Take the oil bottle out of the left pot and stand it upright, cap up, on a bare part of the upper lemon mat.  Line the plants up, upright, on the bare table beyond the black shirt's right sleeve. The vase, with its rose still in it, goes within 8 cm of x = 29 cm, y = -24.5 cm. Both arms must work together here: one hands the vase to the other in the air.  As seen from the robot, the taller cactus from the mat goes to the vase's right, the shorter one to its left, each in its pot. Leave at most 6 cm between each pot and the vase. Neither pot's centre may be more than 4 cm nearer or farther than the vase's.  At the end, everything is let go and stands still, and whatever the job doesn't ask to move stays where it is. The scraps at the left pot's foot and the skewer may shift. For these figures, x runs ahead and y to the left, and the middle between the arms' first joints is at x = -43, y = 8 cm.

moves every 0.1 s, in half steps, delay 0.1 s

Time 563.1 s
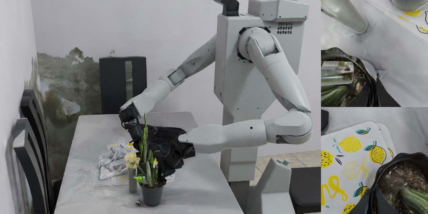C520 R486706644544585471478479405007e522646750 L500708596455587520570521568008e630642574

R482380576490524503493 L537406584493550509493
R465412603492528501493e487482643 L527418602495556510493
R454446628492534501493e498486651 L518436613497554506493
R438470646494540501493e513490656 L489452585497538506493
R450474609496530502493e512492612 L460454554497526512493
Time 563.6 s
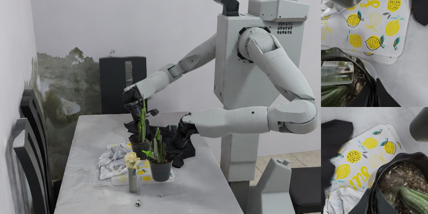C520 R483692664538585463462478410007e520646776 L512696621468587537592519534008e630630566

R465474563494518501493e507490567 L448456520495512513493
R460474568494520503493 L447456524497512514493
R475466529490514503493 L455464543497518510493
R465466563490522503493 L452470553499520508493
R464474550494518503493 L440466556501520510493
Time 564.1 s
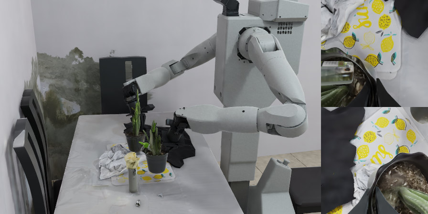C520 R477692683531585457447478418007e524645795 L508694632474588540596520519008e621635568

R473474529494510503493 L440462536501512512493
R464476556496516502493 L436462537500512514493
R473466527490514503493 L439468546499516510493
R459466566492522503493 L435472563499520508493
R458474556496518504493 L433466565503520510493
